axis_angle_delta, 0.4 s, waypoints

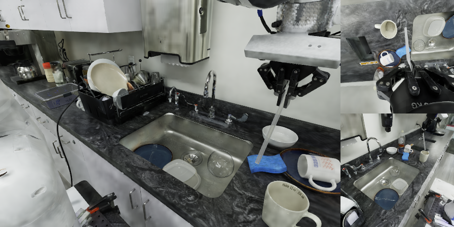R 476 -316 329, 28 0 -96, 7 100 2, 10. Camera 1 -376 507, 66 59 -46, 66 -75 -2

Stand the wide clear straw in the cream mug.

position: 1.8 -8.0 -3.1; rotation: -0.59 0.75 0.29 2.0; gripper: 0.0
